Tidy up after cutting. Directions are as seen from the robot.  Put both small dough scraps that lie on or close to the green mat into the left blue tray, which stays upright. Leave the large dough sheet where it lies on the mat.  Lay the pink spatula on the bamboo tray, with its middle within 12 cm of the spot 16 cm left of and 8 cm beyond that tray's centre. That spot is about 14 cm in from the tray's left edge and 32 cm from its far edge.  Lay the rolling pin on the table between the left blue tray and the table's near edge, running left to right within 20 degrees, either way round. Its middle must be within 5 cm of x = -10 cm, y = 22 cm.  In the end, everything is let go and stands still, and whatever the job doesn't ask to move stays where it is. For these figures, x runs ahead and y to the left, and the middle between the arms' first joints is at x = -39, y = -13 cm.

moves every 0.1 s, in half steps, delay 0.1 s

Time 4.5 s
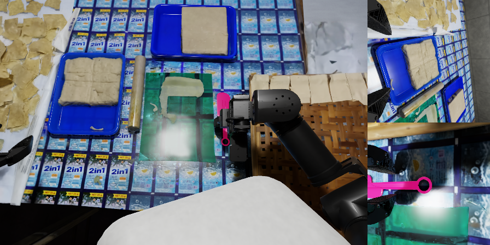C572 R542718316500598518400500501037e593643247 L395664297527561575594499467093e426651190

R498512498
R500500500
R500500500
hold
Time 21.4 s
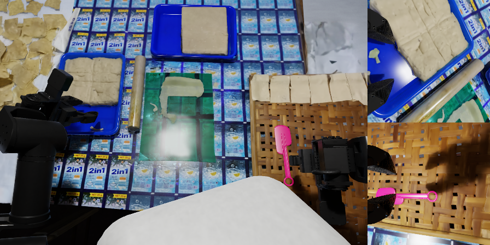C572 R592682278524595518403524501036e640599221 L424704328526586543583503444064e421649221

L523502529508488494500e520508509
L528502537508482494500e525508513
L534500542510480492500e531510517
L542500542510480492500e537510518
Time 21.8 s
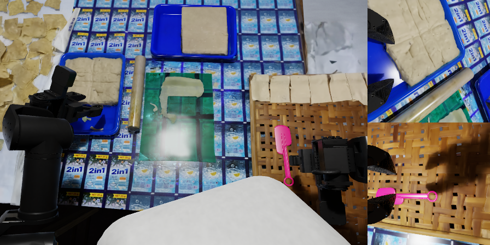C572 R592682278524595518403524501036e640599221 L426704333524583550588504452064e424650222

L544502540508478492500e541510520
L548500542506476492500e545508524
L555502534504476494500e547508524
L559502529502478494500e549506524
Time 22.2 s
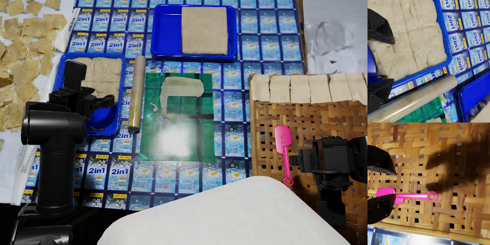C572 R592682278524595518403524501036e640599221 L435705343517578560595503470064e433652227

L563500523500480494500e549504524
L561498519498480496500e549502524
L562498511496484496500e547500522
L562498505494486498500e545498520
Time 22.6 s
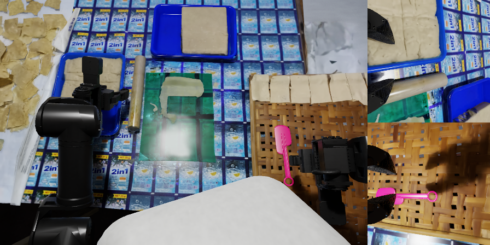C572 R592682278524595518403524501036e640599221 L446705347509578562599500486064e443653231

L560496501494488498500e543496520
L558494501494492498500e539496516
L548492498496494500500e533496514
L540492498496496502500e526496511
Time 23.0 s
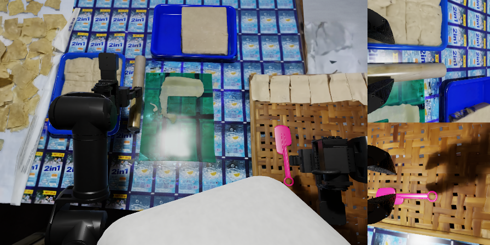C572 R592682278524595518403524501036e640599221 L456704347503581559600500495064e451652234

L532494497e520496509
L520494501e512498507
L508500498e504500502
hold
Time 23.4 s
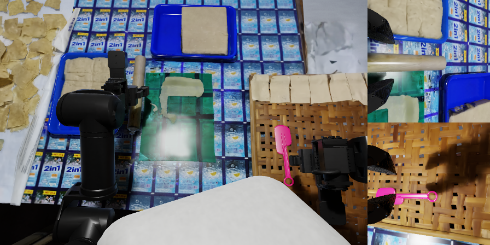C572 R592682278524595518403524501036e640599221 L461703346502582558600500496064e454652236

hold
hold
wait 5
L502504500500498500491
L502508500500498500491
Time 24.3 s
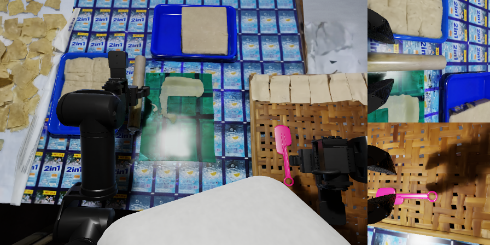C572 R592682278524595518403524501036e640599221 L461703346502582558600500496064e454652236

L502512500498500500492
L500512500
L502508502e476500501
L502508502e472500499
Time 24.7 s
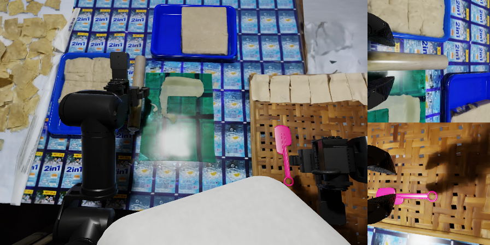C572 R592682278524595518403524501036e640599221 L462705346502582557600500496056e454652236

L492512500
L498510500
L500510498
L498512500e476500499
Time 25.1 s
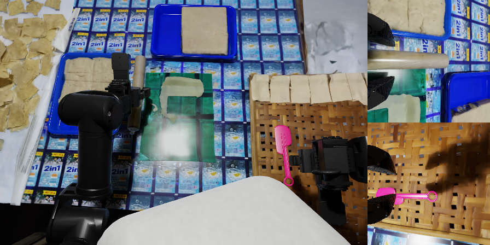C572 R592682278524595518403524501036e640599221 L462706347502582557600500496056e451652236

L498514500e470498499
L490512500
L496508500
L498510502
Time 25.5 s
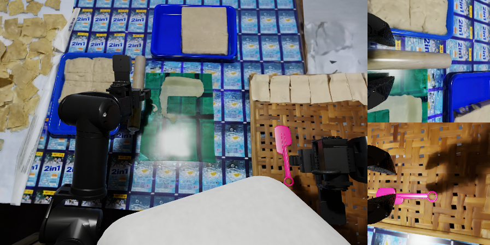C572 R592682278524595518403524501036e640599221 L463708346502582557600500496056e447652235

L496512500e470496501
L498512498e466496500
L488512499
L496510502
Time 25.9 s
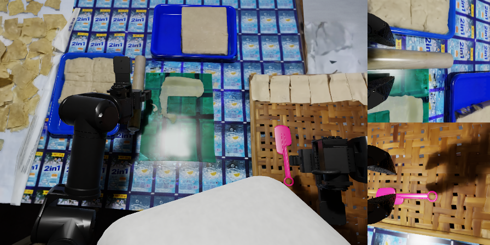C572 R592682278524595518403524501036e640599221 L463710346502582557600500496056e443651235

L498510502
L498510500e476494503
L496510500e470494503
L490512500
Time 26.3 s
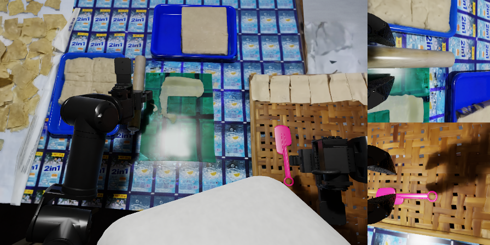C572 R592682278524595518403524501036e640599221 L463712346503582557600499496056e441651235

L496512502
L498510502
L496510502
L496510502e480494503
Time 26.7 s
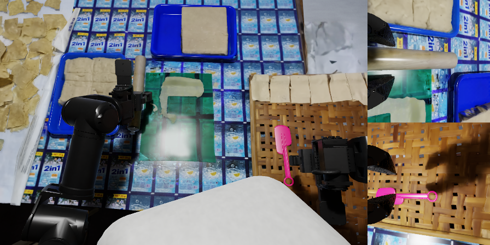C572 R592682278524595518403524501036e640599221 L463714346502582557600500496056e440650236

L496510500e476494503
L492510500
L496506502
L496502502
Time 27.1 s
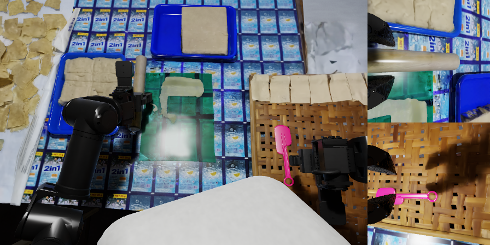C572 R592682278524595518403524501036e640599221 L463716346502582557600500496056e437650236

L496500502
hold
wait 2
L498500502500498500460
L498500502500498500460
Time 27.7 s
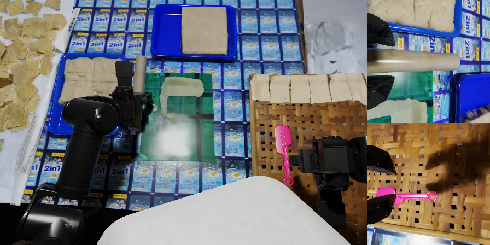C572 R592682278524595518403524501036e640599221 L463716346502582557600500496051e437649236

L498498502500498500460
L500498500500500500460
L500498500500500500460
L500498500500500498460
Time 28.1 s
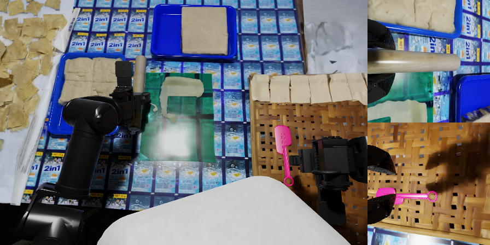C572 R592682278524595518403524501036e640599221 L462716346502582557600500497043e437649236

L500500500
hold
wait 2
L500470500
L500438500
